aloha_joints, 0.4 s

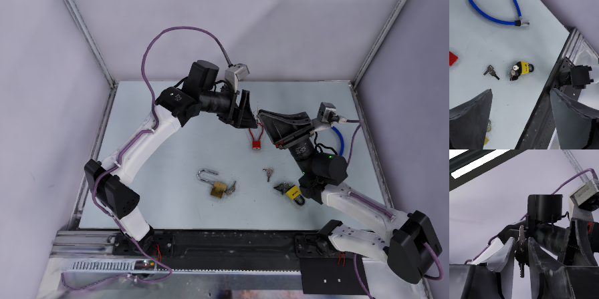R joints 41 61 35 71 -6 55, 213 -62 453, 46 53 71, 85 -4 -52, 14. L joints -36 96 104 -42 33 -14, 291 -34 327, 23 -85 -47, -72 -47 51, 63. Camera -186 26 966, 51 1 -86, 1 -100 0
[-0.635, 1.679, 1.808, -0.738, 0.575, -0.250, 0.73, 0.710, 1.070, 0.615, 1.241, -0.110, 0.957, 0.16]

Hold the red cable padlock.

[-0.783, 1.880, 1.774, -0.632, -0.030, -0.436, 0.73, 0.710, 1.070, 0.615, 1.242, -0.110, 0.957, 0.00]
